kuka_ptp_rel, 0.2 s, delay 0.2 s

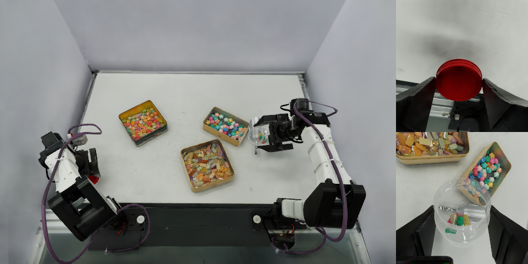R joints -4 74 64 -60 -19 78, 274 -233 173, 35 31 -88, 90 14 40, 73. L joints 41 68 44 -54 9 25, 150 425 71, 25 3 -97, 26 -96 4, 64. Camera -175 10 943, 52 -1 -86, 0 -100 1

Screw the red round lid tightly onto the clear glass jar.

R: GRIP(31.7)
L: PTP_REL {A1 -11.88, A2 0.74, A3 2.68, A4 0.15, A5 0.21, A6 -14.76}
L: GRIP(23.4)
